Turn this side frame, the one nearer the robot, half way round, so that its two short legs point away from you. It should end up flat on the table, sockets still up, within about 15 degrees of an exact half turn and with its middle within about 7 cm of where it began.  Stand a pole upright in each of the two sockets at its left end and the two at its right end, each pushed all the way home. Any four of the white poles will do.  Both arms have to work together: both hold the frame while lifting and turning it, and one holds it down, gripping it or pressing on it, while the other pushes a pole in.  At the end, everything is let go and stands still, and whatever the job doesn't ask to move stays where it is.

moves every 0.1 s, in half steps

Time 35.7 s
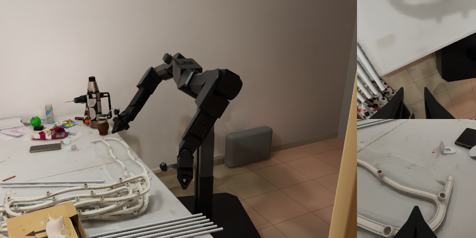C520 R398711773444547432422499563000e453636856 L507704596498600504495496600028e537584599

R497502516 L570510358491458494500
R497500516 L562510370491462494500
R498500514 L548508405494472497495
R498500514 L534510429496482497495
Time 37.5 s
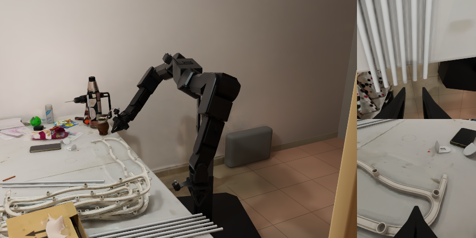C520 R397712777442546433424498565000e454636856 L518708572500600500469500595023e534589598

R509550495 L444548509
R513542482 L435548512
R511528482 L441540502
R508524487 L445536499
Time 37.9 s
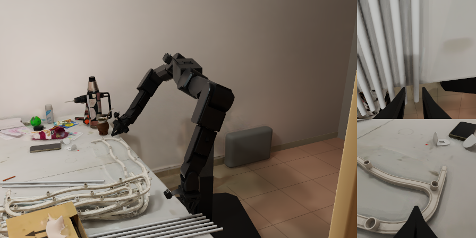C520 R397717777441547434425498566000e453639855 L510717574502600501469500595023e529597595

R508524487 L460526495
R508524487 L470518497
R511524486 L483510493
R511524486 L487512492
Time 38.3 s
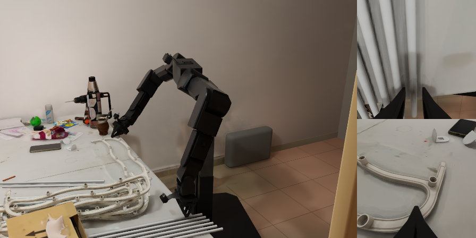C520 R396720778441547434425498566000e453640854 L507721574501600501469500595023e526601594

R513518484 L488514496
R513514484 L490516500
R513514482 L494516499
R513514482 L498518500
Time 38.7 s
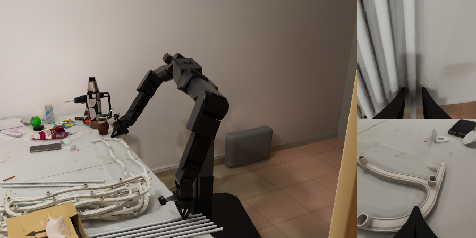C520 R396720778441546434425498566000e452641854 L505724574499600500469499595023e525604594

R513514484 L500512500
R513514482 L502506500
R512512486
R514512490
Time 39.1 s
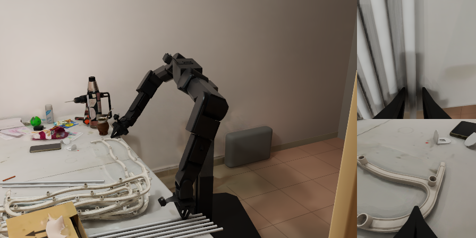C520 R396720777441545433424498565000e452641853 L505725574499600500469499595023e524605594

R513512494
R513512494
R513512494
R513512496
R513512496
R513512496
R513512496
R513512496
R513512496
R513512496
R513512496 L500502500500502500478
R513512496 L500502500500502500478
